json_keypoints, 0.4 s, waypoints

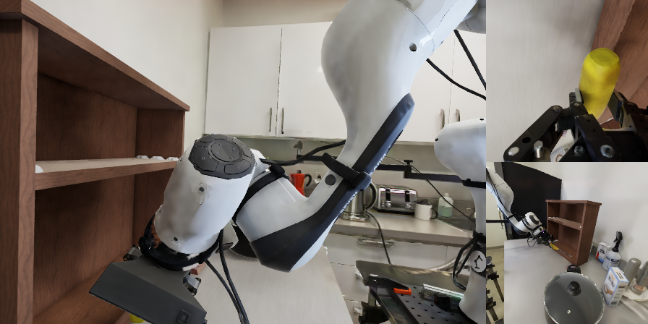R 657 146 91, 47 -42 -77, 88 20 43, 35. Camera 424 530 354, 19 -98 -4, -98 -20 5
{"arm": {"points": [600.6, 196.7, 183.5, 633.0, 140.3, 79.0, 681.1, 151.3, 102.2]}}

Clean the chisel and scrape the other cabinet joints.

{"arm": {"points": [534.3, 150.5, 237.5, 578.8, 113.1, 132.0, 596.6, 120.2, 139.0]}}
